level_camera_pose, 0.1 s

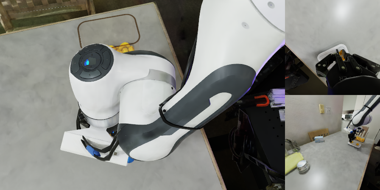R -77 753 258, 0 100 -1, -97 0 25, 22. Camera 819, 0 90 44, 100 0 0
R481688315500600499403500525022

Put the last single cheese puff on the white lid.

R482686315501600500403501526021
